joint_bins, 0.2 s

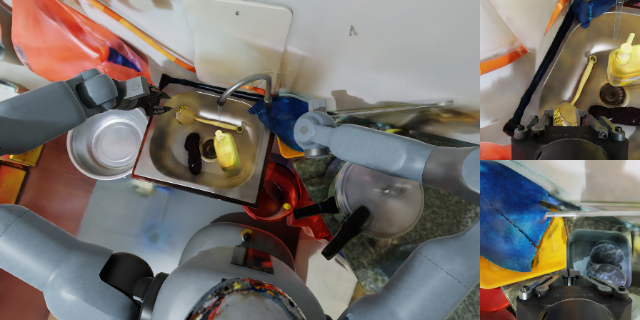R joints -133 -65 78 102 158 -22 65, 476 -176 100, 23 -31 -92, 19 -92 35, 4. L joints -77 -28 141 -101 -60 10 25, 483 340 125, 36 -31 -88, -88 -42 -21, 33. Camera 150 30 1061, 21 5 -98, 23 -97 0

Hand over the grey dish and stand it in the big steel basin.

128 131 131 132 129 140 130 0 128 128 128 128 128 128 128 79
